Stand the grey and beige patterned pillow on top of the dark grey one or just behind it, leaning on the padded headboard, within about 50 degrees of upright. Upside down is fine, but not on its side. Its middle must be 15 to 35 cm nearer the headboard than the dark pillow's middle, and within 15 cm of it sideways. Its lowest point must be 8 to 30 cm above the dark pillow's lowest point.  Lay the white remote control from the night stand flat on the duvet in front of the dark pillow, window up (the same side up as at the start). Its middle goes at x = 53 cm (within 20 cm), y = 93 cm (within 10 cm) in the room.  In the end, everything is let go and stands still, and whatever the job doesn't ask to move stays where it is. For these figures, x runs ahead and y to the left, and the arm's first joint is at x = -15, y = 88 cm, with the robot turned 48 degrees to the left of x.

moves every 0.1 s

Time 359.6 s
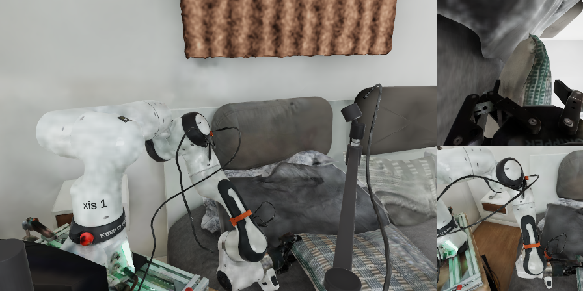C519 R575686494580510559510401504089e467576482

R506502503
R505501503
R505500504
R505500504
R505501504
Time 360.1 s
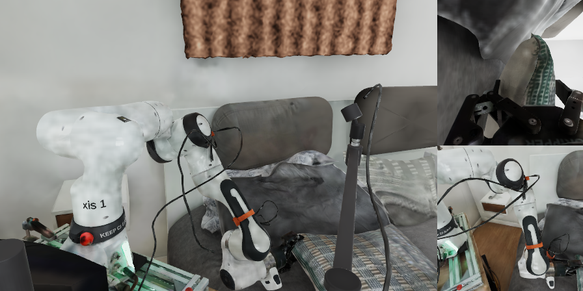C519 R577686496580510559510401504089e468577481

R505501503
R506501503
R506501504
R506501504
R504501502
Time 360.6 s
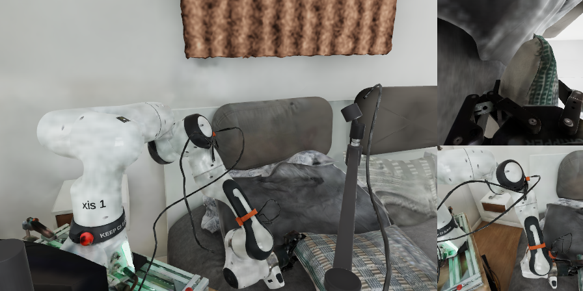C519 R580686498580510559510401504089e469577480

hold
hold
hold
R500500499500500500460
R500500499500500500460
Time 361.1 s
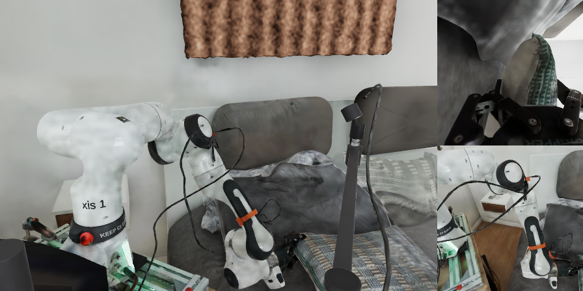C519 R580686498580510560510401504082e469577480

R500500500500500500460
R500500500500500500460
R500500500500500500460
R500500500500500500460
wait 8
R500497500501500501490
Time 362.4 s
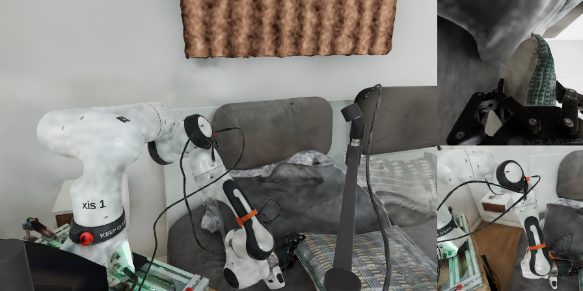C519 R580687497580510560510401504078e469577481

R500494500502500502490
R499488500503500504490
R499483500503500504490
R498477501503500505490
R498474502504499506490e486481513
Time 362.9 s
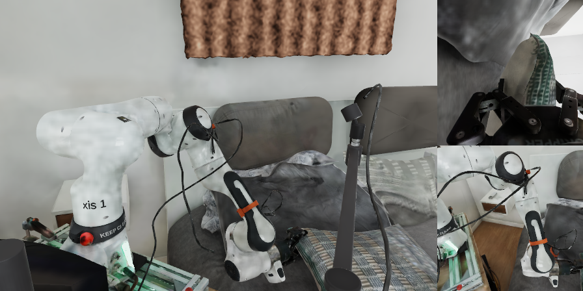C519 R580681497580512559516401499077e469572482

R497468502505499507490e481479515
R496466502506499508490
R496464502508500507490
R499464499509501506490e486479509
R499466499510502503490e481488510
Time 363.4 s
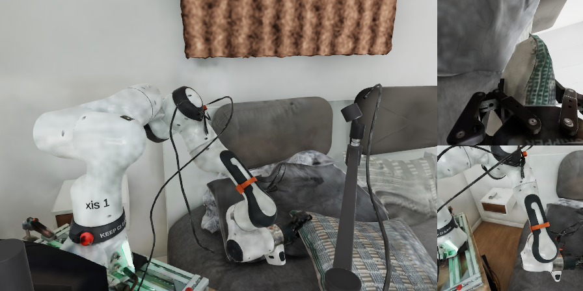C519 R581662497579514560529406484076e462559488

R495468502510502502490
R495468503511503501490
R500466499511504501490e486486506
R500469498510504500490e483491506
R496471501509504500490
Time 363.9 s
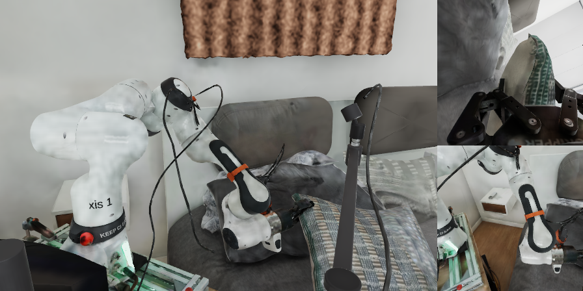C519 R581648497582506557530411466076e454554491

R497472501510505500490
R502471498510506500490e493483502
R503473498509506499490e492487502
R500475500509505499490
R501474500509505499490
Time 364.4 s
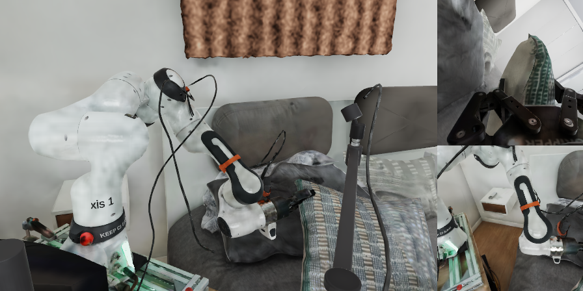C519 R581634498588496548527421445076e449546492

R505473498509506499490
R506474498509507499490
R504475499509507499490
R504475499508507500490
R505475499508507500490
